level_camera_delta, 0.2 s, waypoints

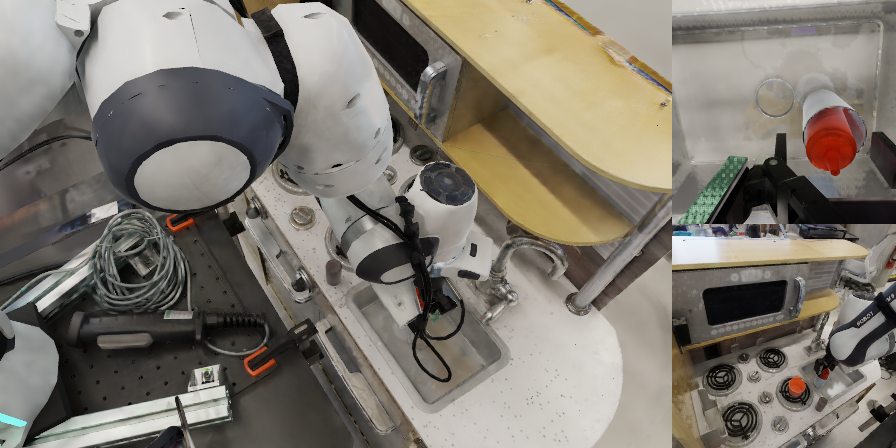R 139 867 387, 0 100 0, -50 0 87, 64. Camera 883, 0 85 53, 100 0 0

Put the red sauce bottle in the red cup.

R500498500500500500501
